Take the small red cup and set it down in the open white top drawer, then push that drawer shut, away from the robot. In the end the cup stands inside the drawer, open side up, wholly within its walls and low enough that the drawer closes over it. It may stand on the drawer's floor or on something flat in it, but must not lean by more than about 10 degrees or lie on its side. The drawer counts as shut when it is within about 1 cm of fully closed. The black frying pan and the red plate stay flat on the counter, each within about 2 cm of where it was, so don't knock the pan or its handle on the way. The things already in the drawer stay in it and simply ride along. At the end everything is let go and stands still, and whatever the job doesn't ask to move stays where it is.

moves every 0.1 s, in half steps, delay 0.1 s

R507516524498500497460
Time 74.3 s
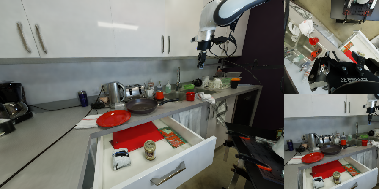C514 R604505414502599516457515411088e688444320

R516532546495500496460
R524546570493500493460
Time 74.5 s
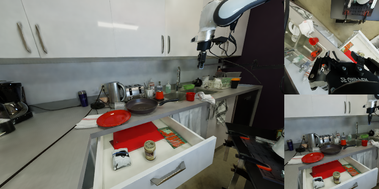C514 R604506415503599515457515411081e687444320

R528554588492500491469
R526550589492500491479
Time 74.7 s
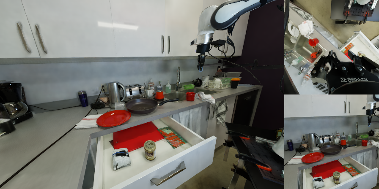C514 R606510419504599513456513411061e685444323

R524546593491498489489
R522542594493498488500
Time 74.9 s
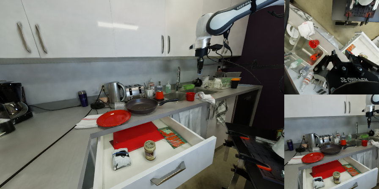C514 R609515424506599510456511411045e682443326

R518540592493498488500
R520540594490498487500
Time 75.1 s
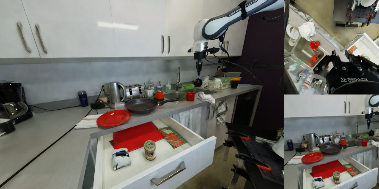C514 R611519430509599507456510411044e678442330

R521542595490498487500
R518540592490498487500
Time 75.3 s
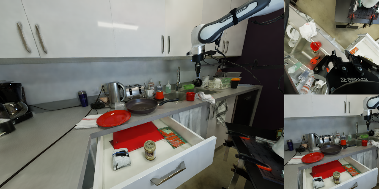C514 R613523437513599504456509411044e672442336

R518542592488500488500
R517544590487500489500
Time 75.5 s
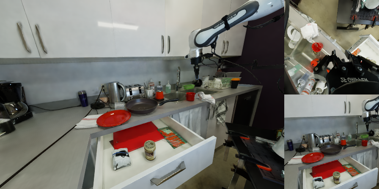C514 R615526441515599503457509410044e669442339

R517542586485500491500
R517542586485500491500
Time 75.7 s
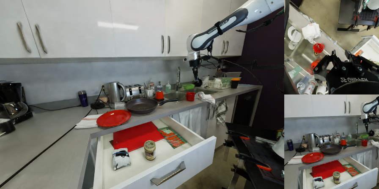C514 R617530447518598500457508410044e664443344

R517542586484500489500
R516540584485500491500
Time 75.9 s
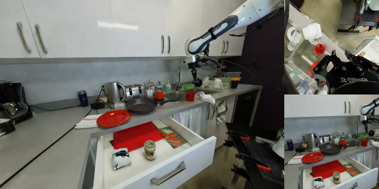C514 R619534453521598498457507410044e659445349

R516544584485500491500
R516546584485500491500
